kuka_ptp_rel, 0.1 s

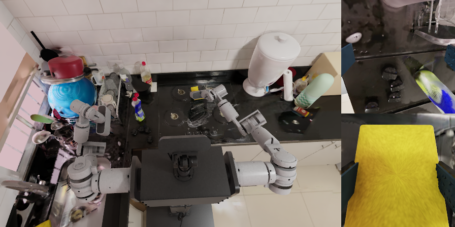R joints -39 88 56 -54 13 58 22, 710 -183 59, 67 9 -73, 13 -99 0, 69. L joints 35 72 -72 -104 144 -132 62, 407 414 154, 29 -1 -96, 96 -3 29, 94. Camera -170 41 1221, 52 -1 -86, -5 -100 -2

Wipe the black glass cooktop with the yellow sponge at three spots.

R: PTP_REL {A1 -0.01, A2 0.29, A3 0.25, A4 1.78, A5 -0.07, A6 -1.57, A7 -0.48}
R: GRIP(58.3)
